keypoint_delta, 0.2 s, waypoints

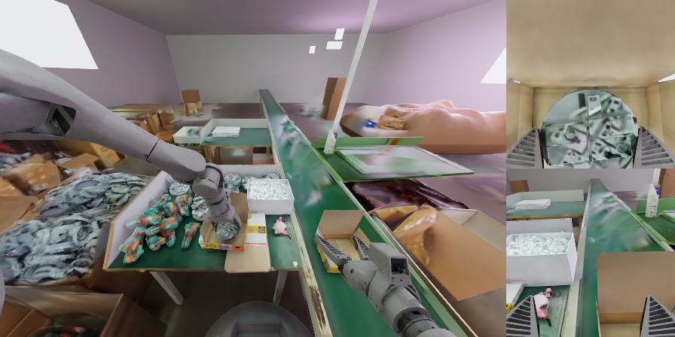R 279 465 287, -1 40 92, 100 4 -1, 119. L -120 577 418, 2 97 24, 100 0 -9, 106. Base. Camera 653, 0 54 84, 100 0 0

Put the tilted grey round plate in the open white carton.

R500500500 L500508501493500497507500499 B500500500
